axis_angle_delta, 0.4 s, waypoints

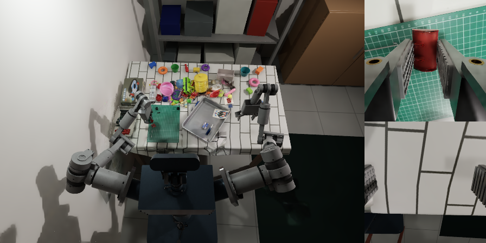R 450 -417 127, -1 0 -100, 2 -100 0, 81. L 473 208 87, 7 -2 -100, 97 -21 7, 21. Camera -200 -37 1321, 47 2 -88, 0 -100 -2

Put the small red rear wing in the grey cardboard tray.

right position: 0.0 0.0 0.0
left position: 0.1 15.2 -1.0; rotation: 0.19 0.45 0.88 7.8; gripper: 1.7
